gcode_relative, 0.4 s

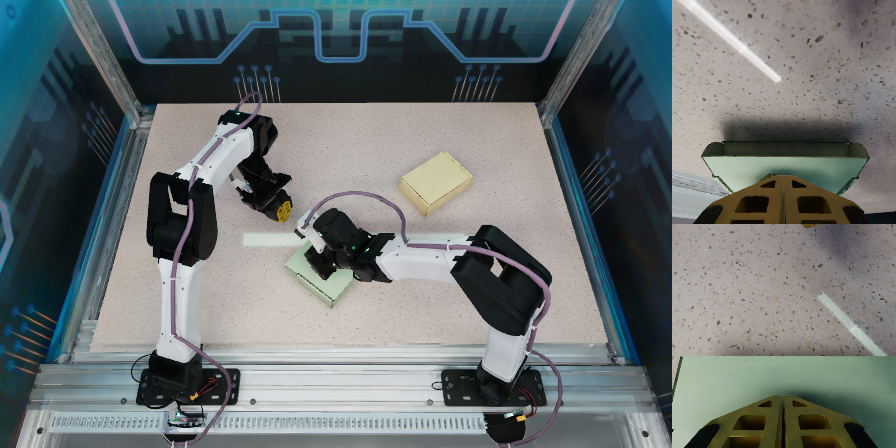R 281 62 52, 42 53 -74, 78 -62 0, 0. L 352 129 84, -30 -36 -88, 77 -63 -1, 0. Camera -167 7 946, 50 0 -86, 0 -100 0

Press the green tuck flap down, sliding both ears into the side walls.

T1 G91 G1 X0.9 Y0.6 Z-3.7 A0.0 B-0.1 C0.0 S0.0
